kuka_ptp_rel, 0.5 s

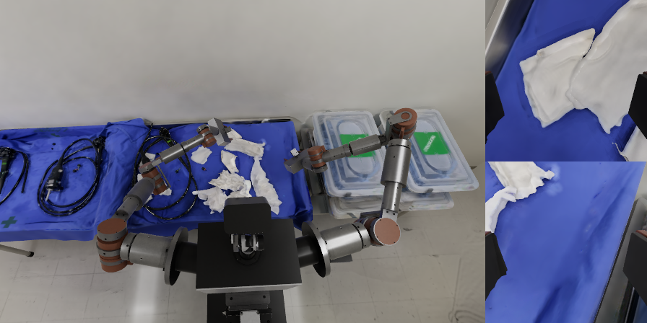R joints 15 57 -28 -118 47 64 83, 470 -267 198, 63 18 -76, 45 -88 17, 71. L joints -142 -85 150 -63 -33 55 9, 690 67 116, 46 -39 -80, -87 -38 -32, 72. Camera -174 22 1321, 49 -3 -87, -5 -100 0

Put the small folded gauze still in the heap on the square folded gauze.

R: GRIP(72.0)
L: PTP_REL {A1 -1.24, A2 1.73, A3 5.60, A4 2.88, A5 -3.83, A6 -5.17, A7 0.71}
